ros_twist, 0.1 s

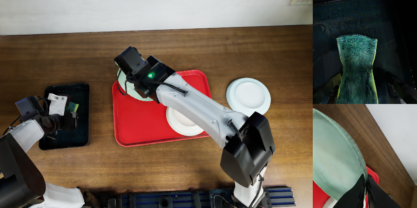R 433 28 190, 70 -12 -70, 50 -63 60, 5. L 325 365 23, 47 -11 -88, -13 -99 5, 66. Camera 66 24 790, 36 -1 -93, -4 -100 -1

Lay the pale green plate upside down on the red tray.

right_twist: {linear: {x: -0.026, y: 0.063, z: 0.018}, angular: {x: -0.47, y: -0.44, z: 0.25}}
right_gripper: {position: 0.000}
left_twist: {linear: {x: -0.060, y: 0.011, z: 0.137}, angular: {x: 0.03, y: -0.06, z: -0.02}}
left_gripper: {position: 0.066}
